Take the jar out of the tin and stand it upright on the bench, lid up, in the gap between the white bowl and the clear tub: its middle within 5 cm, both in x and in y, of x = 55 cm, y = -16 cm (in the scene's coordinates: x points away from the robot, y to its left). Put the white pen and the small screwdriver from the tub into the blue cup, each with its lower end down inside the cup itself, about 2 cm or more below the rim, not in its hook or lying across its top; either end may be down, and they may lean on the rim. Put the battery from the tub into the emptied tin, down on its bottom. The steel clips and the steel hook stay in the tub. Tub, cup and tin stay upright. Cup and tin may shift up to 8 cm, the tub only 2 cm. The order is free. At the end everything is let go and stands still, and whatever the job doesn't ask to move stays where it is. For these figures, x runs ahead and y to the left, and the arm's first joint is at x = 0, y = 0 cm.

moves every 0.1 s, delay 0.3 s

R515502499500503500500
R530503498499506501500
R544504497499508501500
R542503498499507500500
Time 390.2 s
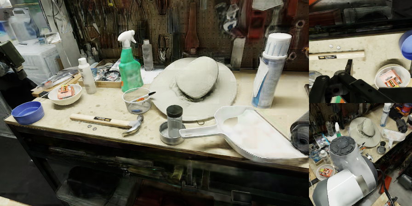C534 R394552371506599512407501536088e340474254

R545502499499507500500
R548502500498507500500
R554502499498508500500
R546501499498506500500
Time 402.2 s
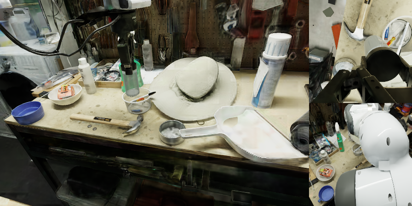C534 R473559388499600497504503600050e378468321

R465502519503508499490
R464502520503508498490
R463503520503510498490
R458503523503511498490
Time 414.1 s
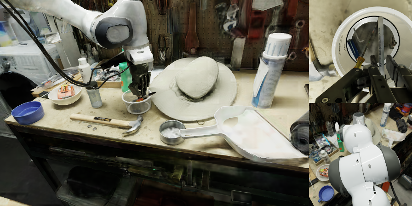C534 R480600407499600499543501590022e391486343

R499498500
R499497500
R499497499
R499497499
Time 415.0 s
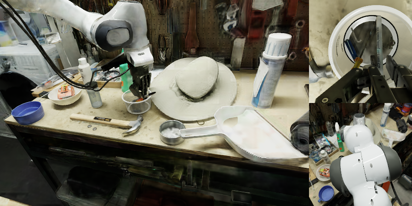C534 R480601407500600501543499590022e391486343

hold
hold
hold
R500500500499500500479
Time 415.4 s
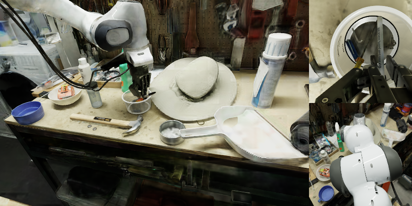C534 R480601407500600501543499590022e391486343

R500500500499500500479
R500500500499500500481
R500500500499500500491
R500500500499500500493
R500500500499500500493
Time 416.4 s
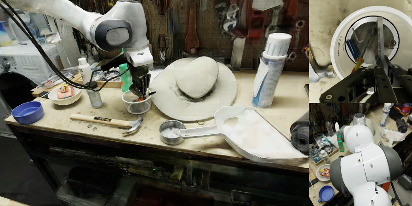C534 R480601407500600500543500590008e391485342

R500490500
R500480500
R501457501
R501437500
R501423500
R500417499
R499442499
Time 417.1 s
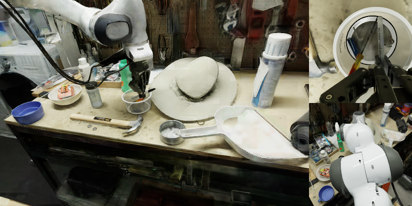C534 R480593407500600499542501591008e390483340

R499469500
R500492500
R501504501
R502506501
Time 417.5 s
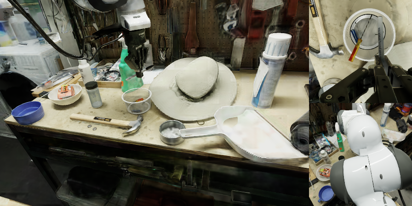C534 R480571407500600500542500591008e387478336

R502505502
R502503502
R502501502
R503500502
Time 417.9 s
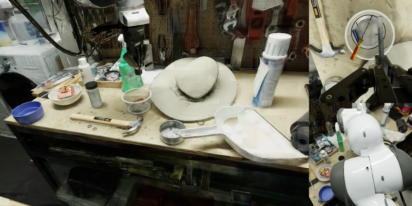C534 R479571406499600500543501590008e386478335

R503499502
R503499502
R502499502
R502500502
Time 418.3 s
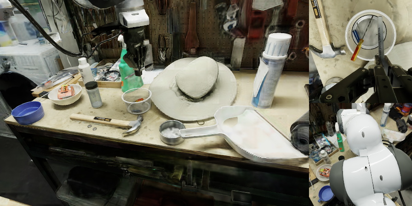C534 R479572406499600499543501590008e386478336

R501501502
R501501502
hold
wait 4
R484498499
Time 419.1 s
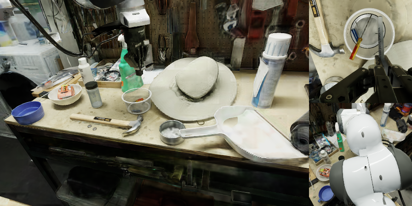C534 R480572407500600499543501590008e386478336

R469495498
R455493496501501501493
R459492493
R456491488
R453491485
R447492484
R456494485500500500493
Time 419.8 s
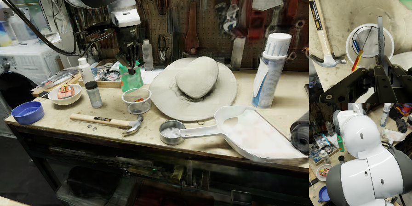C534 R471571409499600500544500590008e382475333

R454495485
R452496485500501500493
R446496485
R455497487
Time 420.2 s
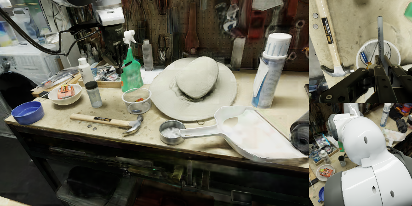C534 R459569408498600500545500589008e376470327

R454497487
R452498486
R448499485500500499493
R457499486
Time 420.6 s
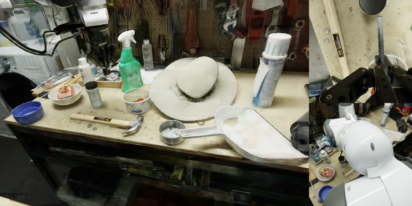C534 R447569407498600500546501589008e372467321

R456500485501500499493
R455501485
R449503484501501499493
R459502486
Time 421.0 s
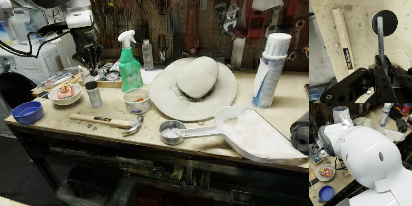C534 R436569406497600500547501588008e368464315

R458503486
R456504485
R451506485
R460504486
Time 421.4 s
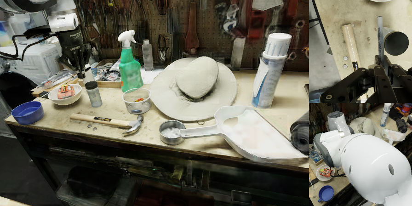C534 R424570405497600501548501588008e365463309

R460505486500500498493
R458506485
R453507485
R463505486
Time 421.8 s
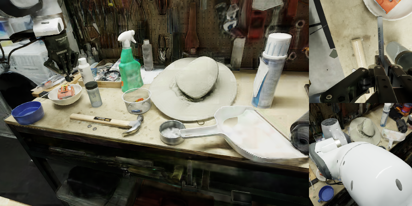C534 R412572404496600501549501587008e362462305

R462505486501500498493
R460506485
R454508485
R463506486
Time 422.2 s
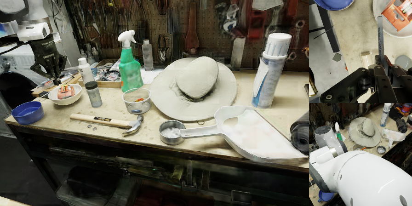C534 R400574403496600500549502587008e360461301

R462507486501500498493
R461508486
R455510486501501499493
R464507487
